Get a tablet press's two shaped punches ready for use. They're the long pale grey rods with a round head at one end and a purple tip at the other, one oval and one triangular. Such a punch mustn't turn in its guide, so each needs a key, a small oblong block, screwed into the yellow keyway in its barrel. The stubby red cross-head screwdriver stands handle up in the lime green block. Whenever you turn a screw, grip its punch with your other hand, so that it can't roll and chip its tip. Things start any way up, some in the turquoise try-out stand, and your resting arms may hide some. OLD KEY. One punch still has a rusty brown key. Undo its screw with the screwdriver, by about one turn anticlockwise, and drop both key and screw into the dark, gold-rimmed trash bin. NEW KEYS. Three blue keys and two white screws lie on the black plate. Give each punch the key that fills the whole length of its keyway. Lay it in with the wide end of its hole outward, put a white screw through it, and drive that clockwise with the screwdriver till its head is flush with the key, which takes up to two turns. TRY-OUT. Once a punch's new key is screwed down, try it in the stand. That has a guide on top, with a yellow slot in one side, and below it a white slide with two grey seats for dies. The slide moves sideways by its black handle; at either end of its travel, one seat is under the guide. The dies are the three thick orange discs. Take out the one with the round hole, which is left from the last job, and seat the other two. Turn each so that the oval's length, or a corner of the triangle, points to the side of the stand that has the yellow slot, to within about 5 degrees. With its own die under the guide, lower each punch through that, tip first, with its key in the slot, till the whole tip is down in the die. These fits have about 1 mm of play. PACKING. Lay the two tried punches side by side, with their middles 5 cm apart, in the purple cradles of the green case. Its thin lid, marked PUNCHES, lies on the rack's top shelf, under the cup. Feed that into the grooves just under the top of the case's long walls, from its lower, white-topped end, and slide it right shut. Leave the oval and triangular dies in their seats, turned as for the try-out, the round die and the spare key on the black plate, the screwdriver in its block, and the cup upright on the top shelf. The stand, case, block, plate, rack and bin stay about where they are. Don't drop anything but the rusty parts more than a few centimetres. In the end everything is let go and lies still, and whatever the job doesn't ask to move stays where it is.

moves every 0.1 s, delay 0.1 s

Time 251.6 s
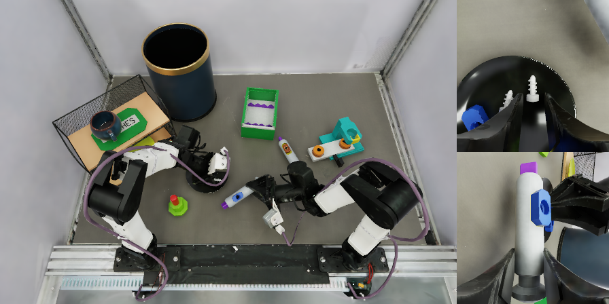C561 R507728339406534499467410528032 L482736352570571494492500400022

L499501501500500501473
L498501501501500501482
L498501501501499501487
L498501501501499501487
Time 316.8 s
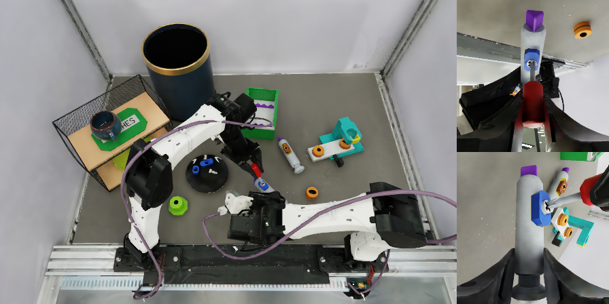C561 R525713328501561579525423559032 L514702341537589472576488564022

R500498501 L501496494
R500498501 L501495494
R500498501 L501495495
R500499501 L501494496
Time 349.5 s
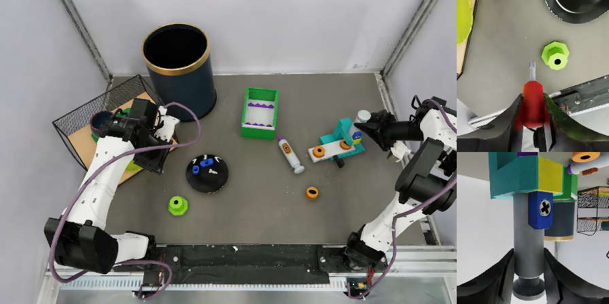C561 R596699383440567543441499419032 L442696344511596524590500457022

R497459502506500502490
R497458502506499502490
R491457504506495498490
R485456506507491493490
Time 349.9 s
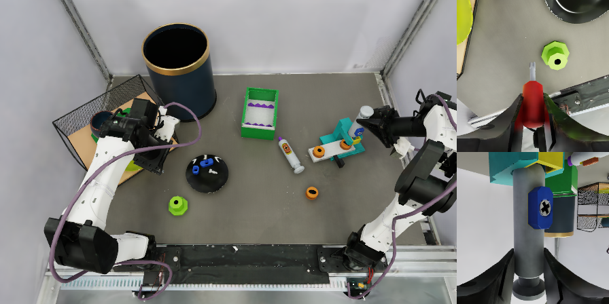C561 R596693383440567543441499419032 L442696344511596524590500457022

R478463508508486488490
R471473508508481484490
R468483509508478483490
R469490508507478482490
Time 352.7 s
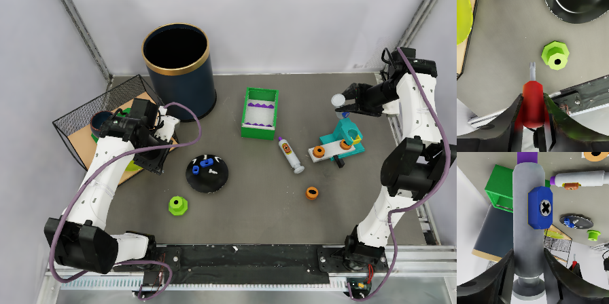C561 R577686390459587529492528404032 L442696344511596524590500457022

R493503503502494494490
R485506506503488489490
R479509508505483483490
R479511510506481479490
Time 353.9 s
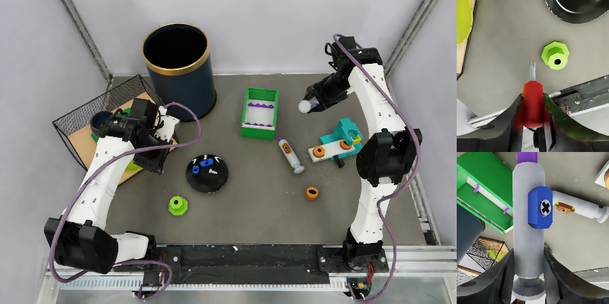C561 R554695395483595525555530422032 L442696344511596524590500457022

R492514517511482474490
R492513519512482474490
R492513519512482473490
R492511521513482473490
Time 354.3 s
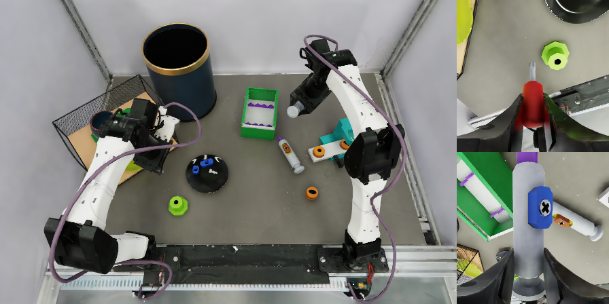C561 R547700397493596528573524436032 L442696344511596524590500457022

R491510522514483473490
R491509523514483473490
R491508524515483473490
R491506525515483473490
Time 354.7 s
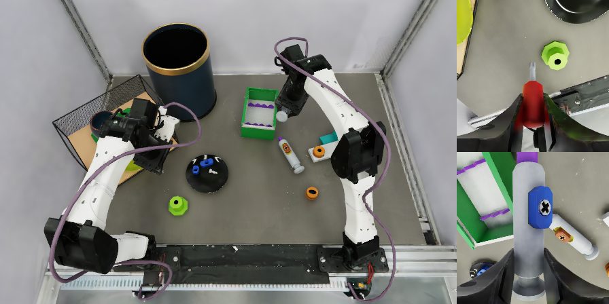C561 R538705400504593535589513455032 L442696344511596524590500457022

R491505526516484473490
R491504526517484473490
R492501527517486474490
R494499526517488475490
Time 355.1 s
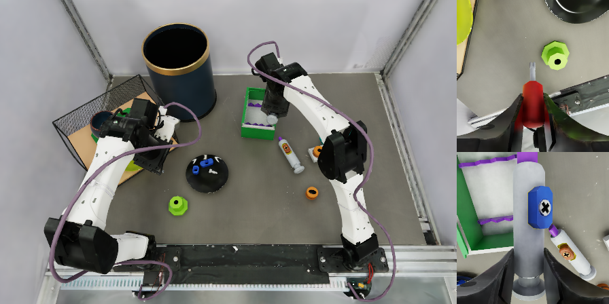C561 R530710403512589545597499476032 L442696344511596524590500457022

R498497525515491478490
R504497523514495482490
R509495521513498485490
R512494519512500488490
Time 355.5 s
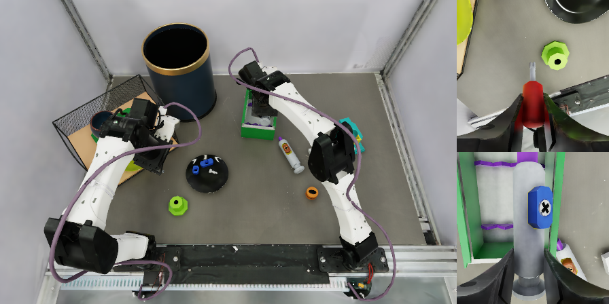C561 R525713405516584552599489488032 L442696344511596524590500457022

R513498516511502489490
R512502512509502489490
R511504510508502489490
R510501510508502490490
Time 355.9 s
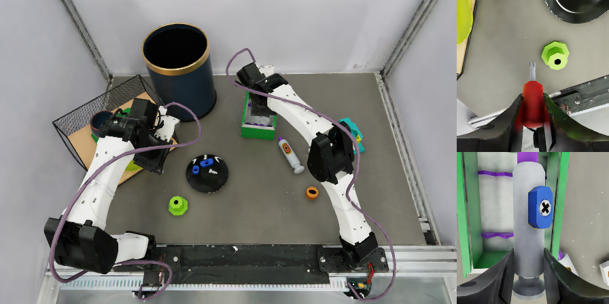C561 R525715407517582555598486490032 L442696344511596524590500457022

R511499510508503491490
R513498509507504491490
R515498509507504491490
R515497508506504491490
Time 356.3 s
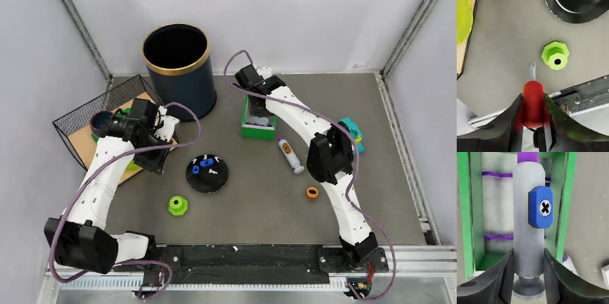C561 R524715408517581557599485491032 L442696344511596524590500457022

R514497508506504491490
R515497508506505492490
R514497507506505492490
R512498506505504493490
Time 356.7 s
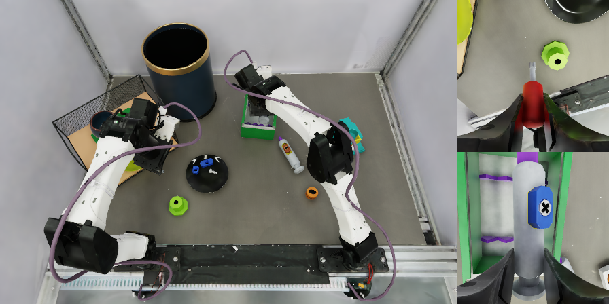C561 R525715409520579558598483489032 L442696344511596524590500457022

R510498504504503495490
R507497503503502496490
R504498501502501498490
R502496501
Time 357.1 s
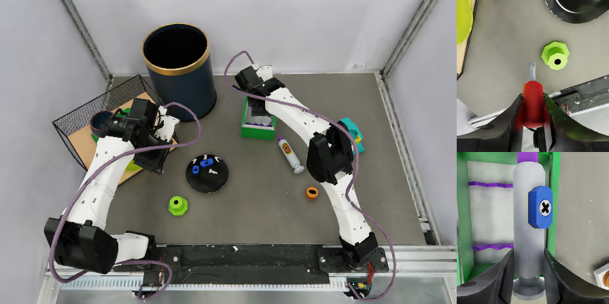C561 R528716410525576560597478486032 L442696344511596524590500457022

R500497500
R499497499
R499497499
R499497499
R499496499
R499496499
R499497499
R499497499
R499497499
R499496500
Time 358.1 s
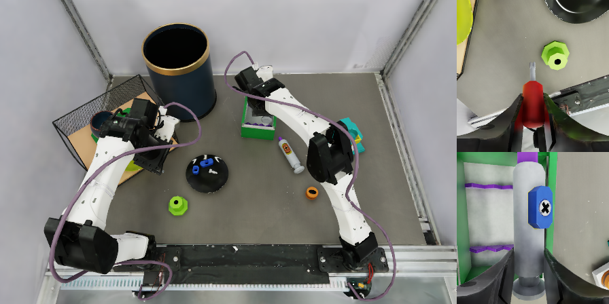C561 R528716410526576560597478486032 L442696344511596524590500457022

R499496500
R499496500
R497499500
R495503501
R495509501
R495514501
R497520501
R498521502
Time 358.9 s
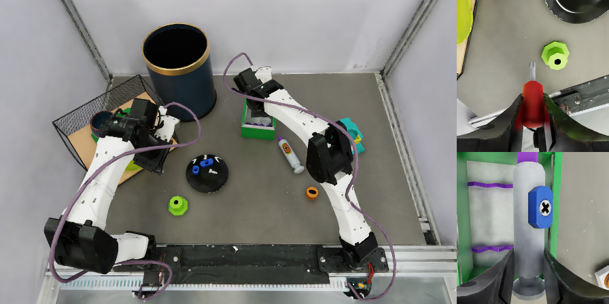C561 R527719409526576560597478487032 L442696344511596524590500457022

R498518503
R498515503
R498515502
R498514502
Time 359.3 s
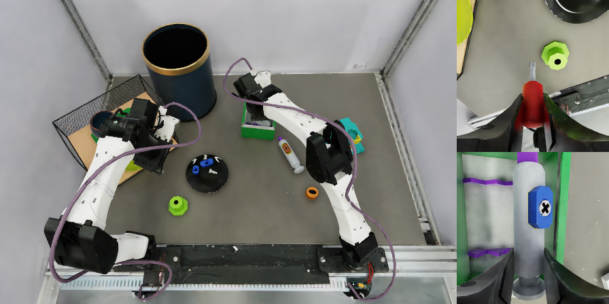C561 R527722409526576560597478487032 L442696344511596524590500457022

R498514503
R498515503
R499513502
R499511502
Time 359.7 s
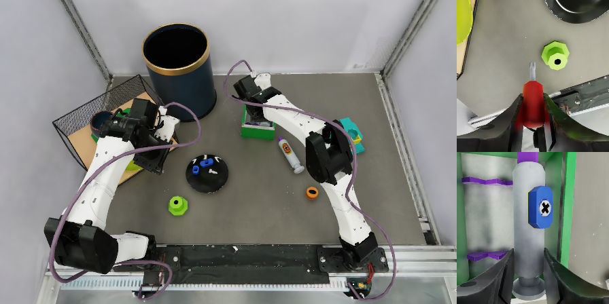C561 R527724410525575561597478487032 L442696344511596524590500457022

R499510501
R499509501
R500509501
R500509501
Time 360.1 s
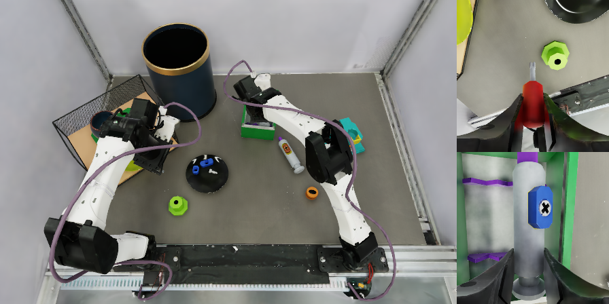C561 R527724410525575561597479487032 L442696344511596524590500457022

R500509500
R500509500
R501509499
R501509499
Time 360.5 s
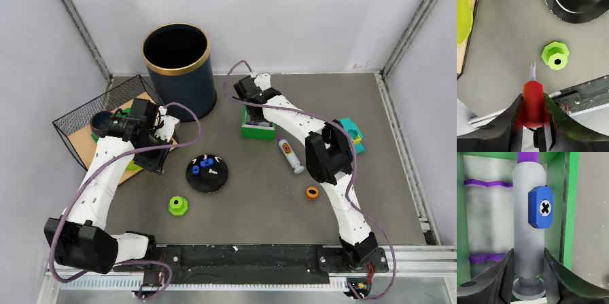C561 R526724410525575562597479487032 L442696344511596524590500457022

R501508499
R501507500
R501505500
R501502501
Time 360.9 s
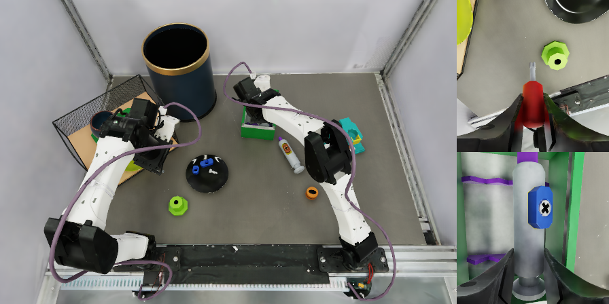C561 R526726410525576561597478487032 L442696344511596524590500457022

hold
hold
R500500501500501500514
R500501501500501500506
R500500501500501500505
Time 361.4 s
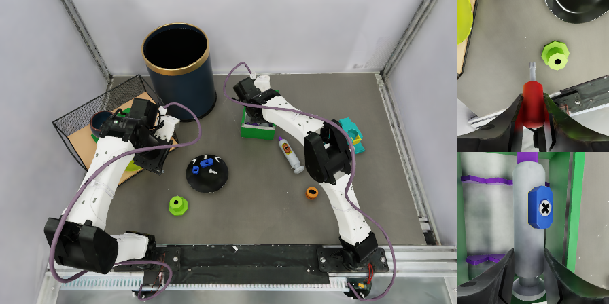C561 R526727410525576561597478487041 L442696344511596524590500457022

hold
hold
hold
hold
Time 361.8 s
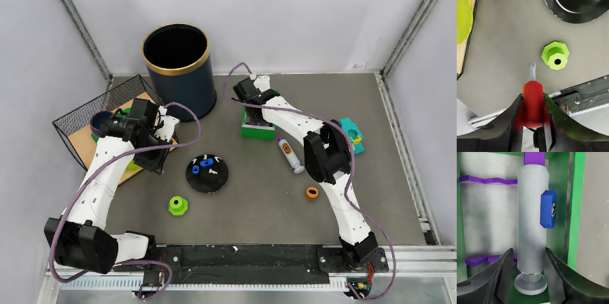C561 R527727410526576560597478487038 L442696344511596524590500457022

hold
hold
hold
hold
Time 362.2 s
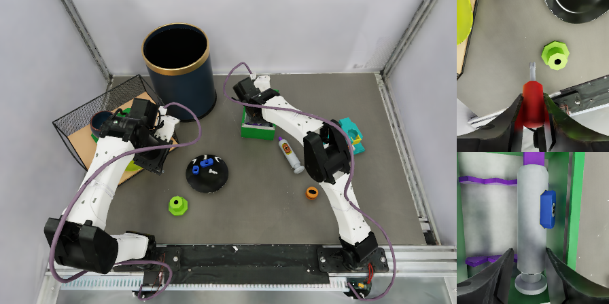C561 R527727410526576560597478486038 L442696344511596524590500457022

R497489499
R495480498
R493471497
R492468494
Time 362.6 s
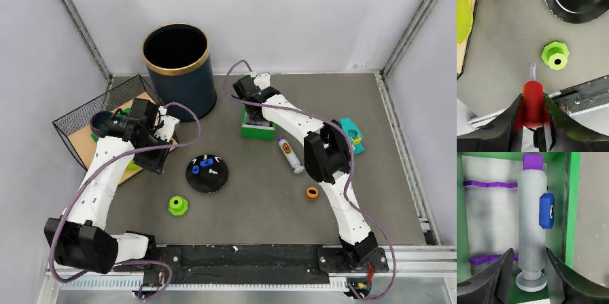C561 R525721412525575562597481485037 L442696344511596524590500457022

R501467484496498499500
R509467475493497498500
R523477467491495499505
R533476464493494503505
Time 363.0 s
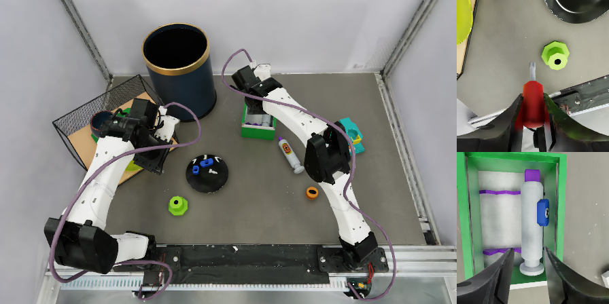C561 R525715409524576560597481486038 L442696344511596524590500457022

R542474464496493505500
R544479470499493507500
R542488478501492508500
R539501477500490507500
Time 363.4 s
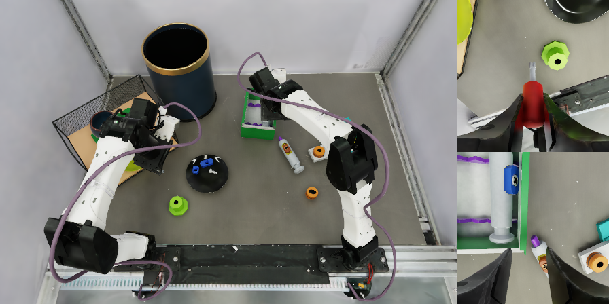C561 R538709398518580557598486489042 L442696344511596524590500457022

R525504482500490505500
R523506483502490505508
R524506484504489506508
R531511477503489506506
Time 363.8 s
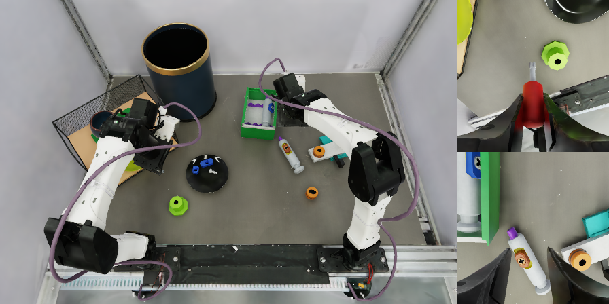C561 R547713392511582557599491494049 L442696344511596524590500457022

R526506481503490505500
R527503485506490505500
R525505485507489504500
R527510479506488504500
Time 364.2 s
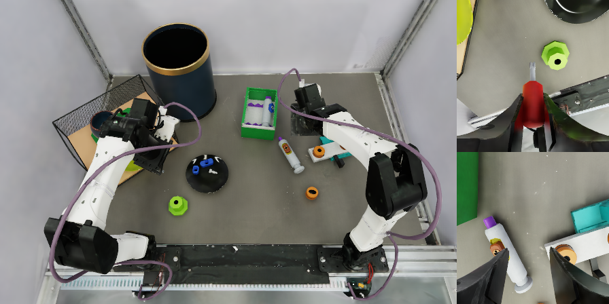C561 R558716386504581559600496498049 L442696344511596524590500457022

R525508482505488503500
R516503491505490503500
R509504493505491502507
R506507492505491501507
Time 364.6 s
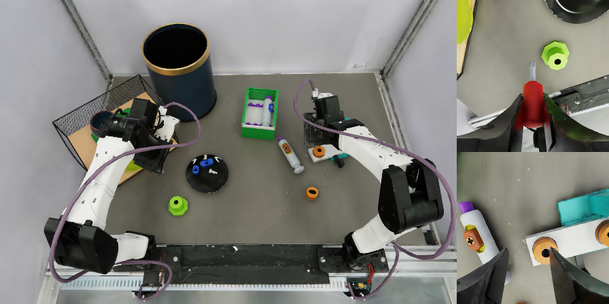C561 R566718383500579561600499502051 L442696344511596524590500457022

R507511488504492501505
R509509489503493500500
R509506493504494500500
R507504494504494500500
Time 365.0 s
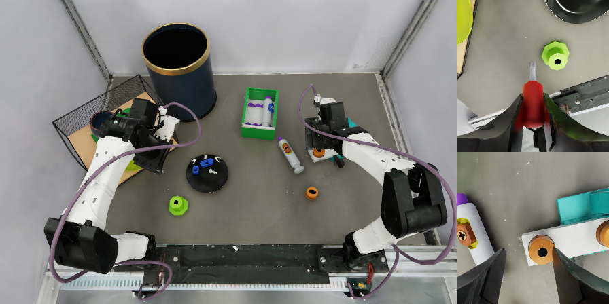C561 R568722380497578562600500506055 L442696344511596524590500457022

R506505492503494500500
R506506491503494500500
R506506491503495500500
R504504492502495500500
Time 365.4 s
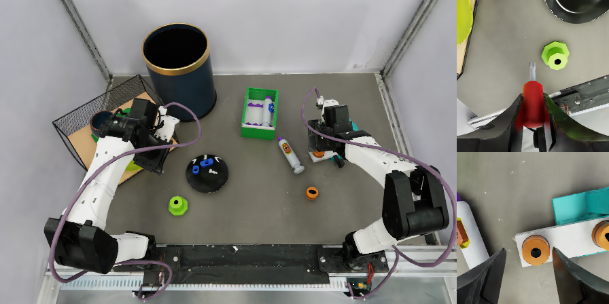C561 R569723379495577563600500507055 L442696344511596524590500457022

R502502494502495500500
R501500495502495500500
R501500495502496500500
R501501494502496499500
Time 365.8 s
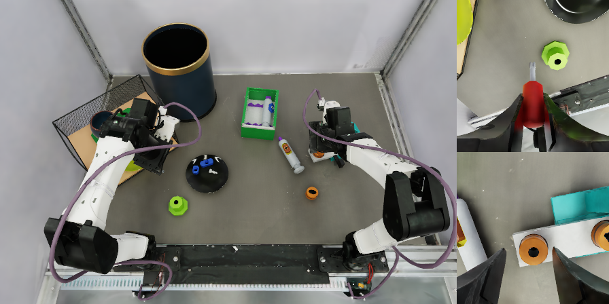C561 R570723379494577564600501508055 L442696344511596524590500457022

R501501494501496499500
R501501494501497499500
R500501497
R500501498
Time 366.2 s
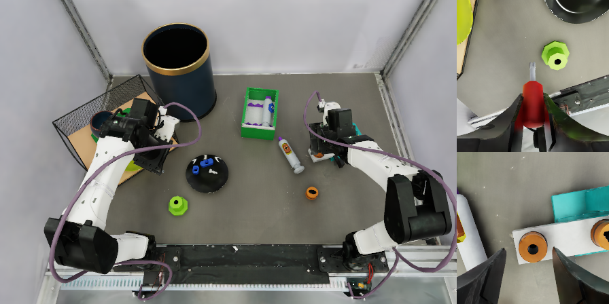C561 R570723378493576565599500511055 L442696344511596524590500457022

hold
hold
hold
R501507500
R502511500
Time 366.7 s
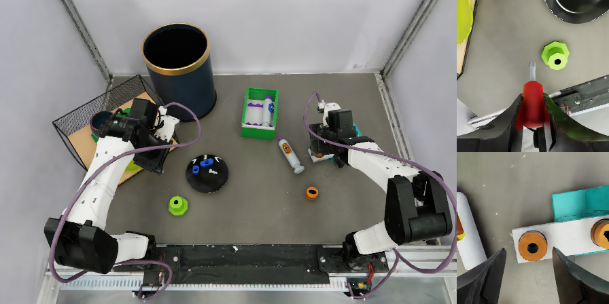C561 R570723378492576565599500512055 L442696344511596524590500457022

R502515500
R502512500
R502512501
R502513501
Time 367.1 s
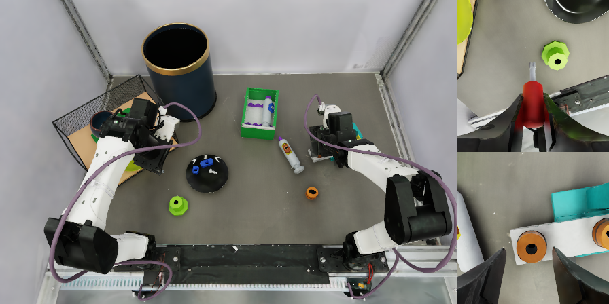C561 R570725378492575566599500512055 L442696344511596524590500457022

R502516500
R502517500
R502517500
R502513501
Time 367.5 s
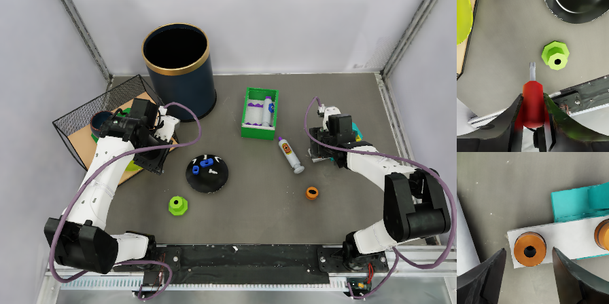C561 R571728378492575566599500512055 L442696344511596524590500457022

R501510500
R500507500
R500507500
R500507499
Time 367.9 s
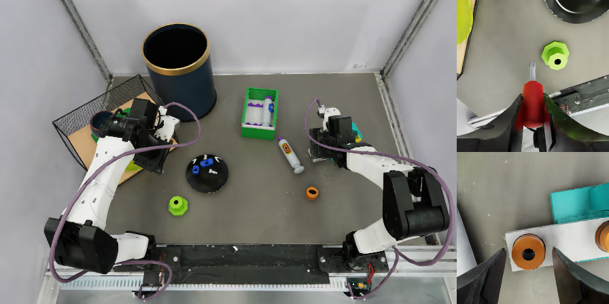C561 R571729378492575566599500511055 L442696344511596524590500457022

R500507499
R500506498
R500504499
hold
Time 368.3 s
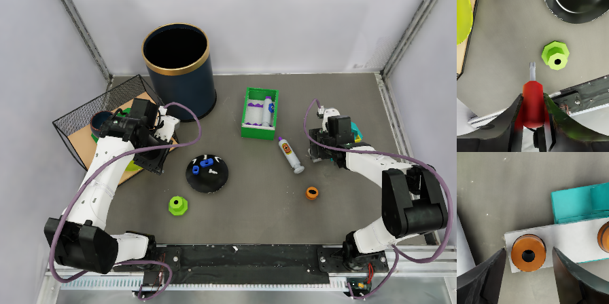C561 R571731378493576565599500511056 L442696344511596524590500457022

hold
R500500500500501500460
R500500500500501500460
R500500500500501500460
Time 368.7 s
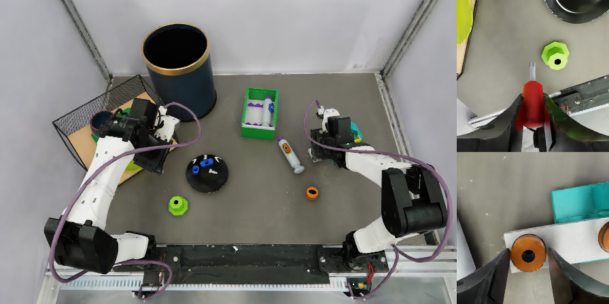C561 R571731378493576565599500511038 L442696344511596524590500457022

R501500500500501500463
R501500500500501500463
R501500500500501500463
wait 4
R500497500
R500495500
R500492500
R501489500
R501487500
R501484500
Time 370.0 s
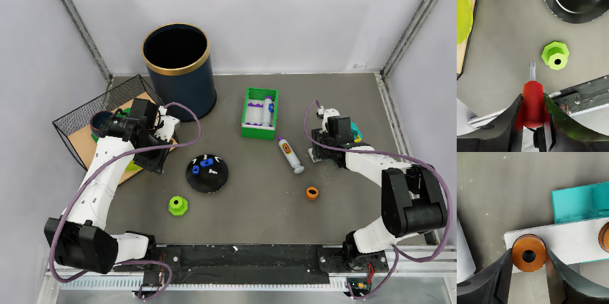C561 R571731377493576564599500511038 L442696344511596524590500457022

R500484500
R500485501
R500486501
R500487501
